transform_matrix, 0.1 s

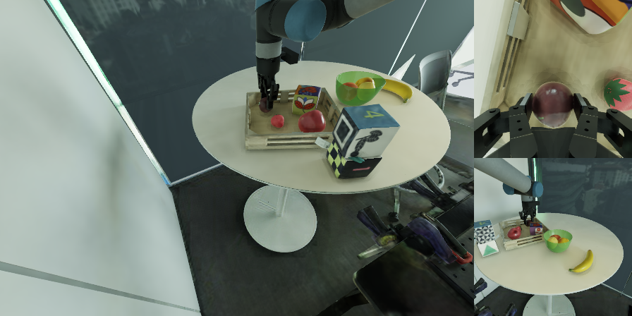R 726 183 51, 0 0 -100, -98 18 0, 49. Camera 218 511 379, 66 -24 -72, -42 -90 -9
matrix: -0.175 -0.985 0.001 0.726 -0.985 0.175 0.002 0.183 -0.002 -0.001 -1.000 0.051; gripper: 0.049

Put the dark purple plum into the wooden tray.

matrix: -0.176 -0.984 -0.001 0.725 -0.984 0.176 0.000 0.182 0.000 0.001 -1.000 0.041; gripper: 0.015
